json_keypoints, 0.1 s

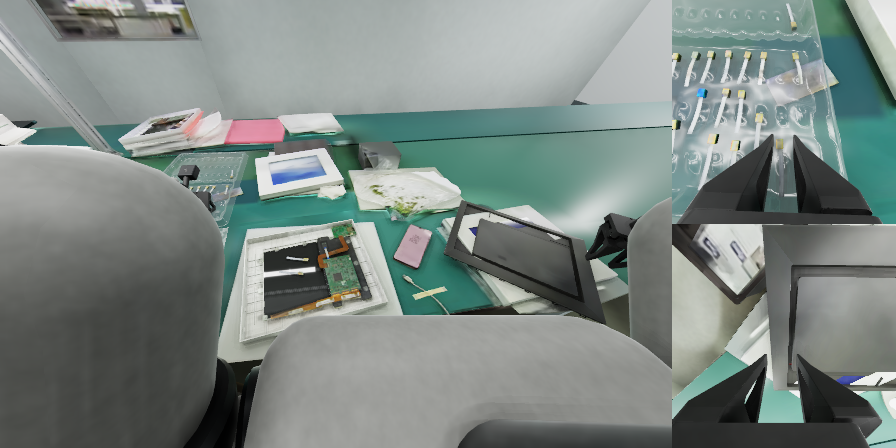R 301 -519 87, 2 -1 -100, 54 84 0, 35. L 546 471 20, 65 4 -76, 7 -100 1, 23. Base. Camera 62 60 447, 69 0 -72, 0 -100 0
{"right": {"points": [298.4, -518.1, 206.8, 286.3, -542.4, 86.7, 316.2, -496.3, 86.9]}, "left": {"points": [467.5, 467.0, 110.5, 547.2, 449.8, 19.9, 544.3, 493.0, 19.4]}, "base": [0.0, 0.0, 0.000]}

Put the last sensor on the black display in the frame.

{"right": {"points": [298.4, -518.0, 206.8, 286.3, -542.5, 86.7, 316.2, -496.4, 86.9]}, "left": {"points": [467.4, 466.9, 110.6, 547.0, 450.2, 19.8, 544.1, 492.4, 19.4]}, "base": [-0.1, 0.0, -0.001]}
